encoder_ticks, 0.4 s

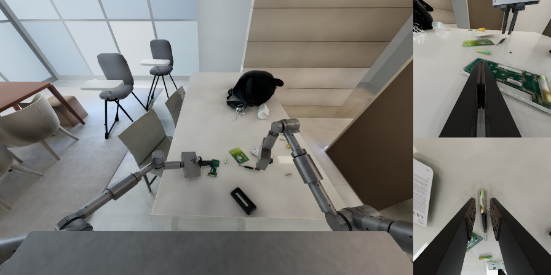R joints 124 -100 -80 -79 11 107 124, 537 -290 38, 1 0 -100, -93 37 -1, 19. L joints 58 112 -79 -52 -91 42 94, 574 -14 18, 26 -93 -28, -96 -27 1, 0. Torso joints 397. Base. Camera 84 1 718, 71 0 -70, 0 -100 0
3457,914,1141,1145,2171,3265,3459,19,2712,3321,1145,1452,1017,2525,3117,0,397,0,0,2048

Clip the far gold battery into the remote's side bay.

3454,916,1141,1155,2176,3252,3444,18,2712,3321,1145,1452,1017,2525,3117,0,397,0,0,2048
